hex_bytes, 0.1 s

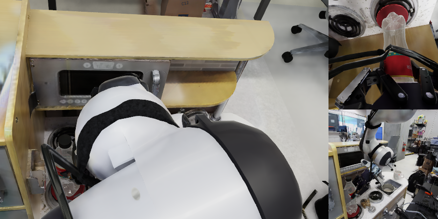R -97 787 442, -73 68 8, -11 0 -99, 54. Camera 949, 14 76 63, 98 -18 0

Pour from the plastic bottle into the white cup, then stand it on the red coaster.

7F18017FF800800800D5F
